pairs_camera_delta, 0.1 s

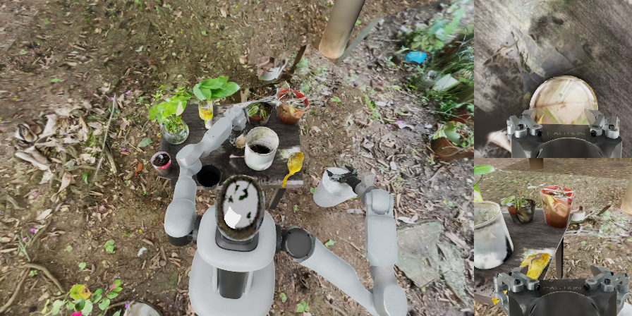R 492 49 1250, -23 -42 88, 97 -21 16, 101. L 14 -111 1589, 7 38 92, 74 -64 21, 81. Camera 1377, 2 -46 -89

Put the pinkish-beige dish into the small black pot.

L: position x=-11 y=+10 z=-2 rotation rx=-1.9 ry=-1.9 rz=+0.9 grip=-1
